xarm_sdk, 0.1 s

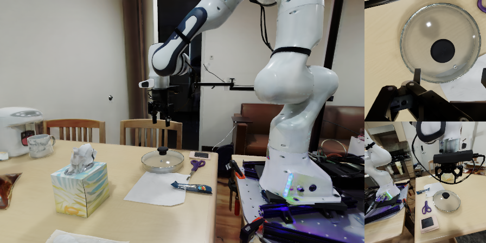R 471 -201 198, -1 -2 -100, -87 49 0, 81. Camera 233 599 408, 17 -96 -23, -99 -17 1
arm.set_servo_cartesian([471.0, -201.5, 198.4, -179.8, -1.3, -119.3])
arm.set_gripper_position(777)

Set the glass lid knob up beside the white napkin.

arm.set_servo_cartesian([465.8, -200.2, 192.9, -180.3, 0.2, -119.3])
arm.set_gripper_position(770)
